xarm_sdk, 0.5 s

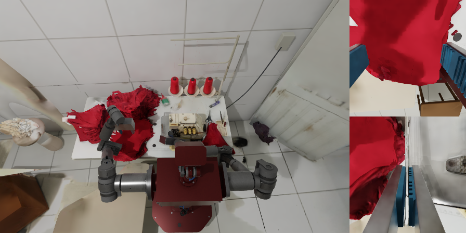R 353 126 130, 50 48 -72, 9 -86 -50, 3. L 370 372 192, 1 -4 -100, -4 -100 4, 74. Camera -148 48 1330, 49 0 -87, -1 -100 -1
right.set_servo_cartesian([353.0, 125.7, 130.5, -145.1, -28.2, -12.2])
right.set_gripper_position(39)
left.set_servo_cartesian([369.7, 371.8, 191.8, 177.8, -0.6, -2.0])
left.set_gripper_position(850)

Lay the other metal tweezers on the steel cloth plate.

right.set_servo_cartesian([354.1, 128.1, 123.5, -145.1, -28.3, -12.1])
right.set_gripper_position(161)
left.set_servo_cartesian([369.7, 371.8, 191.8, 177.8, -0.5, -2.0])
